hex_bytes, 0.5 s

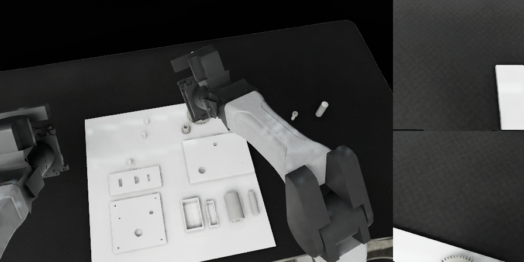R 7 732 431, -29 77 56, 89 0 46, 30. L -313 711 292, -13 72 68, 98 0 20, 11. Camera 763, 0 89 46, 100 0 0

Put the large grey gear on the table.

800800800800800800FFF77C7FC869800799803FFF
